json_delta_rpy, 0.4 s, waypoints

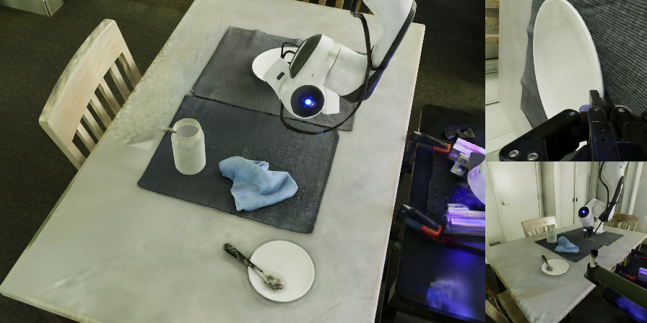R 549 -166 51, 27 -76 -60, -23 55 -80, 6. Camera 344 826 977, 20 -59 -78, -95 -33 0

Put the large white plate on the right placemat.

{"arm": {"position": {"x": 9.3, "y": -1.7, "z": -22.4}, "rotation": {"roll": 0.2, "pitch": -1.4, "yaw": -1.6}, "grip": 0.00}}
